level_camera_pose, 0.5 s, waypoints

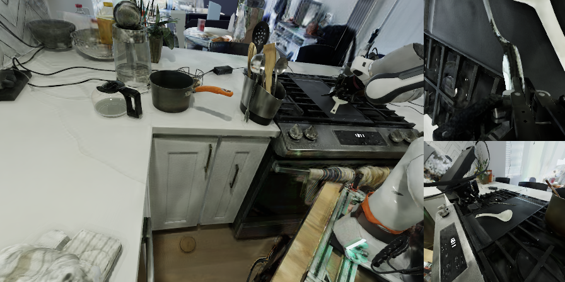R 629 354 876, -12 77 63, 34 63 -70, 4. Camera 475, 10 63 77, 99 -16 0
R657588469488577563534563430004

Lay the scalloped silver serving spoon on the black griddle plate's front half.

R657599471489574566545563437000
